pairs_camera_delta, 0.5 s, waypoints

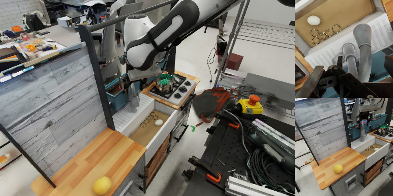R -65 -33 798, -8 72 69, -89 26 -37, 72. Camera 686, 0 -76 -65

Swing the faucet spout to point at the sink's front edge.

position x=+2 y=+2 z=-1 rotation rx=+0.0 ry=+0.1 rz=+0.0 grip=+1
